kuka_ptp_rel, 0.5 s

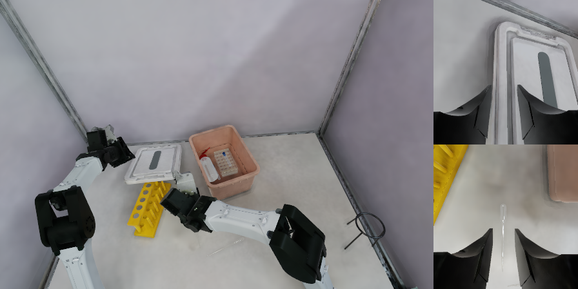R joints 58 117 90 -28 31 33, 324 75 94, 70 15 -70, 24 -97 3, 30. L joints 8 126 103 -18 12 -16, 583 346 107, 76 -9 -64, 18 -92 35, 35. Camera -76 -19 853, 68 -2 -73, -6 -100 -3

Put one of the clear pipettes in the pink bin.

R: PTP_REL {A1 0.84, A2 -0.02, A3 -5.56, A4 1.78, A5 0.38, A6 0.26}
R: GRIP(31.0)
L: GRIP(34.6)
